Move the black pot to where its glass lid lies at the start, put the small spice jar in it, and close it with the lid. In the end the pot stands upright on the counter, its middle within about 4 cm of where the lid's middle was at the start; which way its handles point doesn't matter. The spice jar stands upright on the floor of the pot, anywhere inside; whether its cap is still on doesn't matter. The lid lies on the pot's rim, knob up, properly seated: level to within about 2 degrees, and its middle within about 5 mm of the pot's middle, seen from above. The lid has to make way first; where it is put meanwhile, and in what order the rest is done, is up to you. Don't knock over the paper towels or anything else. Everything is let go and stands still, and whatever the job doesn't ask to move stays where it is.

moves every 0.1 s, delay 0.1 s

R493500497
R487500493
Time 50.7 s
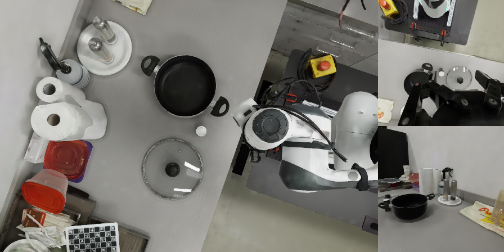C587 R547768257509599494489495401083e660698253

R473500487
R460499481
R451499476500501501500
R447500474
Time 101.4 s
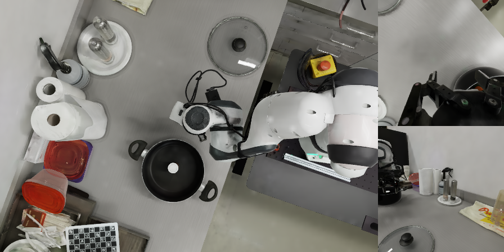C587 R507842273502600501536501407083e589696268

R525498539498502502500
R525498540
R524498539499502502500
R524499539
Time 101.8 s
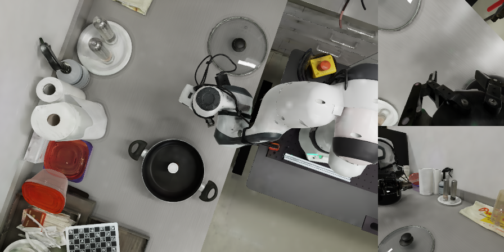C587 R514842286501600501534500406083e593695270

R523499539499502501500
R523499539499502501500
R523499540
R523500540499502502500
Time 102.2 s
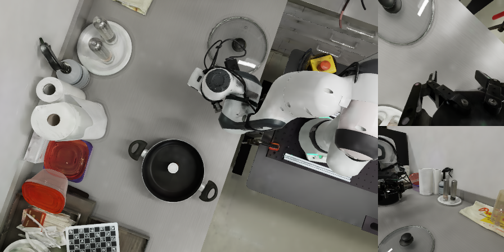C587 R521842300502600501531500405083e596694273

R523500540
R522501540499502502500
R522501540
R521501539499502502500
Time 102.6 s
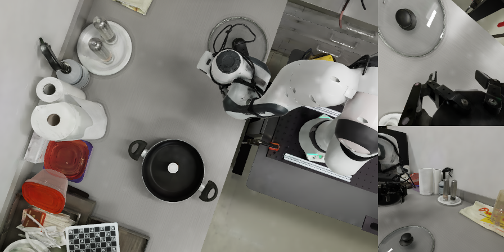C587 R528842313502600500528500404083e598694276

R521502540
R520503541500502502500
R519504541
R518506542500501502500
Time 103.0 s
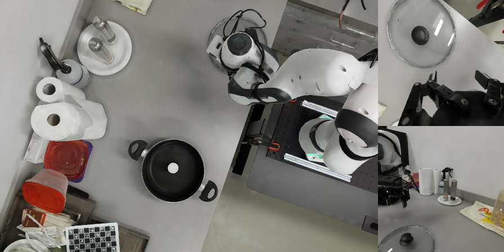C587 R536842325501600500525500403083e599694278

R517508543499501501500
R516510545
R514514544499501501500
R511516539
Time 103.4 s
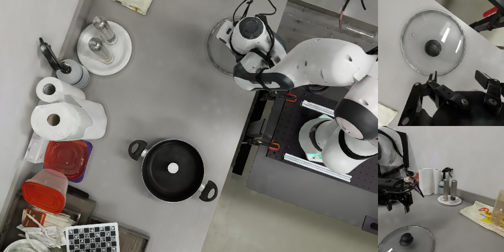C587 R543842337501600501523500403083e600694282

R508517533
R505516528
R502514524
R500512520
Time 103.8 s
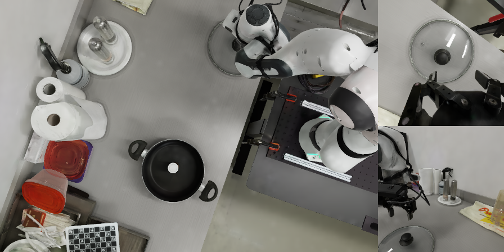C587 R547845346501600500522500403083e599696286

R499513517500500501500
R498514514
R498515512
R498515512
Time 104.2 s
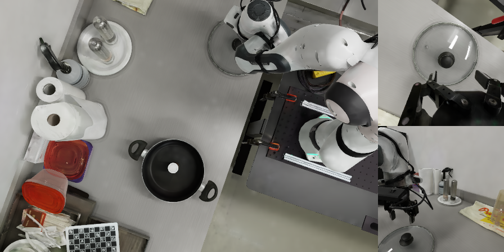C587 R549847349501600500522500402083e598697288

R499515512
R498514512
R498512510
R496509508
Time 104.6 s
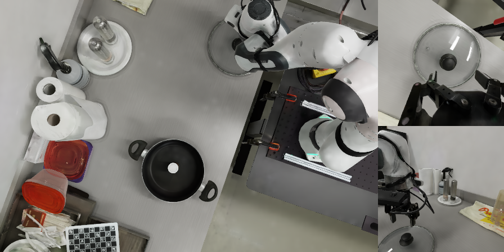C587 R549849351501600500522500402083e596698290

R496508507
R495507506
R496507506
R496506505
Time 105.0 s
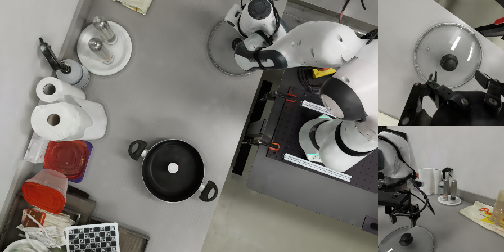C587 R549849352501600500522500402083e596699291

R498505504
R498503502
hold
hold
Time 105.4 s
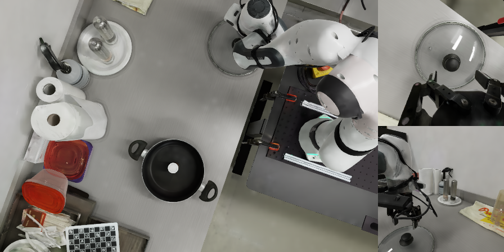C587 R548851353500600500522500403083e594700292

R500498499
R500498499
R500498499
R500498499
R500498499
R500498499
R500498499
R500498499
R500498499
R501498499
R501498499
R501499499
R501499498
R501500498
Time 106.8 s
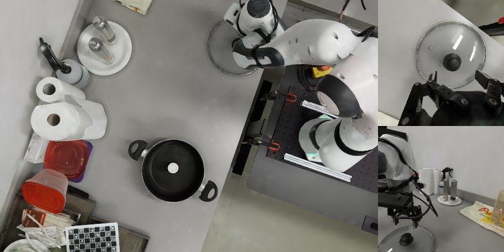C587 R548851353500600500522500403083e594700293

R501500498
R502511498
R502522497
R501530498
R500536501
R500535502
R499530504
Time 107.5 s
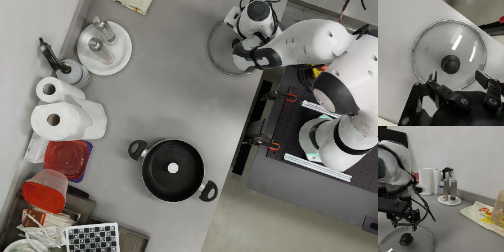C587 R549856352500600499522499402083e592702295

R498523505
R496517507
R495513507
R495510507
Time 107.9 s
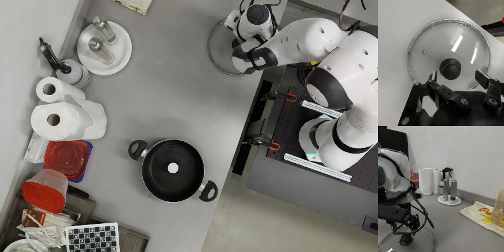C587 R550861351500600499522499402083e590705297

R496509506
R496508506
R497508506500500500460
R497508506500500500460
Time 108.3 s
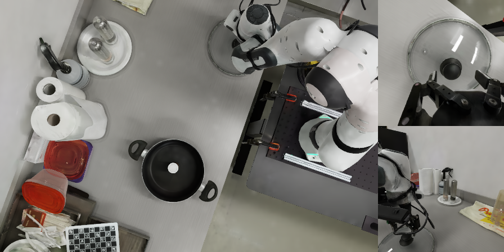C587 R549861351500600499522499402081e589705298

R497508505500500500460
R498507504501500500460
R498504502500500500460
R499501500500500500460
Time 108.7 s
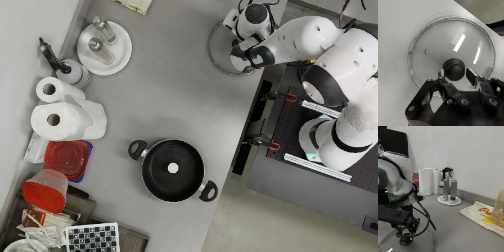C587 R549863353500600500522500402047e588707299

R500500500
hold
hold
R500500500500500500514
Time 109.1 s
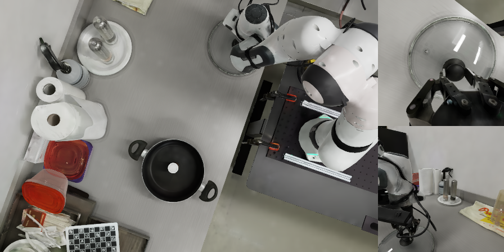C587 R549863353500600500522500402044e588707299

R500487499500500500460
R499475499500500500460
R494457487500500500460
R490439476500500500460
